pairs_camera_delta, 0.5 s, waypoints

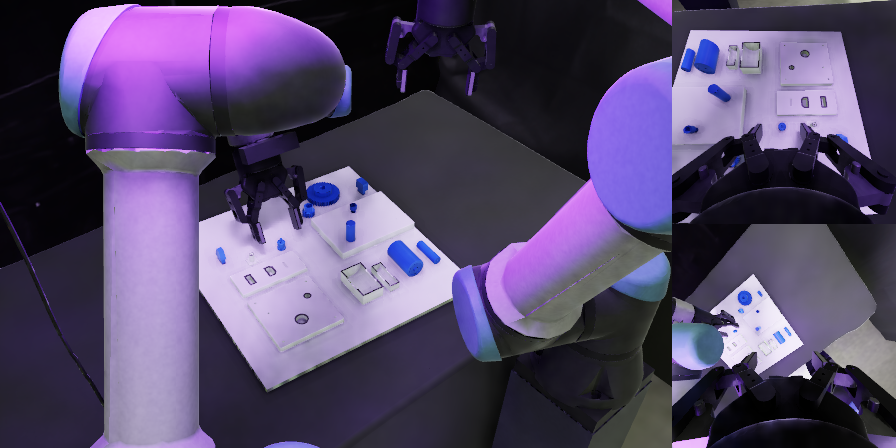R 141 -193 1013, -2 75 66, 100 6 -4, 85. L -98 7 1207, 25 93 26, -85 34 -40, 59. Camera 835, 0 -76 -65

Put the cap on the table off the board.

R: position x=+0 y=+0 z=+0 | L: position x=+0 y=+0 z=+0 grip=-33
